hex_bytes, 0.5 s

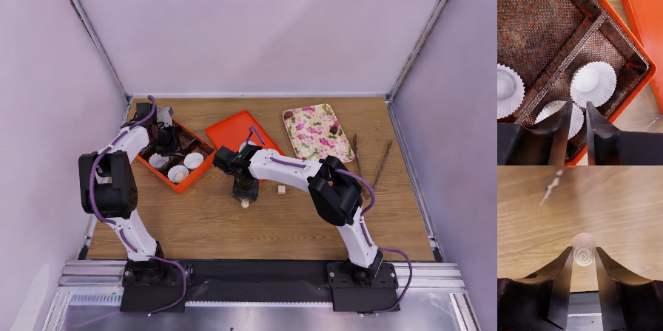R -26 889 425, 2 97 23, 99 1 -16, 26. L -261 861 596, 29 83 47, 95 -32 -1, 17. Camera 952, -2 85 53, 100 2 0

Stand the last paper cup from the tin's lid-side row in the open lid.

8008008087FD8027F9D2480780C7FF7EE804811CC4
